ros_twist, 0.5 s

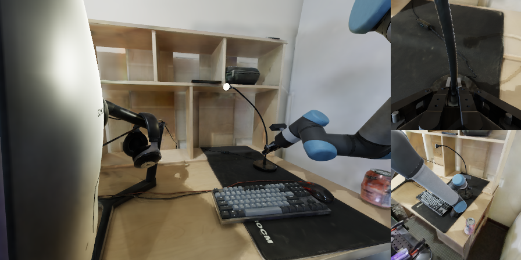R 740 -122 101, 69 15 -71, 22 -98 0, 7. Camera 135 385 339, 97 -17 -16, -17 -99 0

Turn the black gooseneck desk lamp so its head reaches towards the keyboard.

twist: {linear: {x: -0.001, y: 0.000, z: 0.008}, angular: {x: 0.00, y: -0.01, z: 0.21}}
gripper: {position: 0.000}
